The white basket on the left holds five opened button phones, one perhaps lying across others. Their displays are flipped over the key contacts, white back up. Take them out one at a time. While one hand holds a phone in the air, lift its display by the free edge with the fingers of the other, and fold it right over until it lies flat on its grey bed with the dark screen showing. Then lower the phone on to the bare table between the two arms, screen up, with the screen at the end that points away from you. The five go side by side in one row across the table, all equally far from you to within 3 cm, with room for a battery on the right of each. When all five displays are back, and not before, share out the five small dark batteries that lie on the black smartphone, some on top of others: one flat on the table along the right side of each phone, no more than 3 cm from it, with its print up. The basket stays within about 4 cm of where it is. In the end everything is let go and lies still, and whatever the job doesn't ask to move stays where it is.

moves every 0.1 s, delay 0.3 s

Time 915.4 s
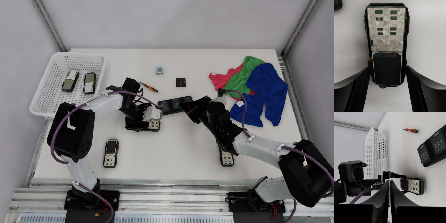C560 R510699377453526584543590496000 L465737373543590501491505401055

R500500500500500499500 L497504502499499504518
R499500500500499498500 L497503501499499504500
R492503500500494489500 L497487499498500504500
R486505500501489480500 L497471498498500504500
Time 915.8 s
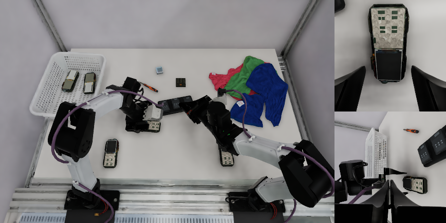C560 R510699377453526584543590496000 L465737374542591502491506401074

R477505500502482471500 L489457501498496503500
R470506500502477466500 L480450502499492503500
R468516498501473461540 L459445508499482503500
R468526493500470459540 L442443515499474503500
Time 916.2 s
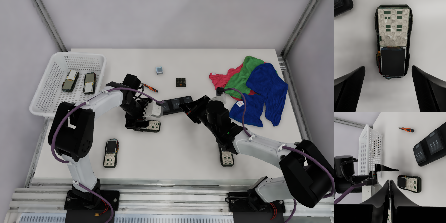C560 R508699377452531582554584500000 L466731377542591502491507401074

R469531490500467458540 L428443522500467503500
R470530490500465459537 L425445523499465503500
R470529490501463460533 L424450522499464503494
R470529489501461462521 L424453522498463502494
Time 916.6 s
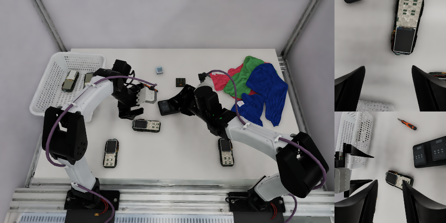C560 R499700378446545571576561520041 L453714384541590513511509401074

R470530487502459463500 L419469525498460501500
R471532486501457465500 L415486528496457499500
R472532485501456467500 L412507531496455498500
R473532485501455469500 L411516534497454497500
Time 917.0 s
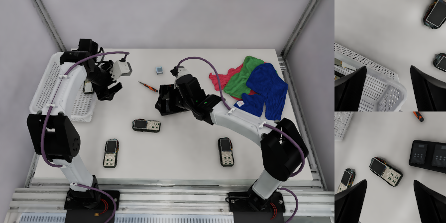C560 R490705379443562555581532548074 L430695394534588534546516413068

R474532484500453471500 L413519537500454497500
R474533484499451473500 L415518541504455498500
R475533483498451476500 L422517541506458499500
R477534481497452478500 L427516539506461499500
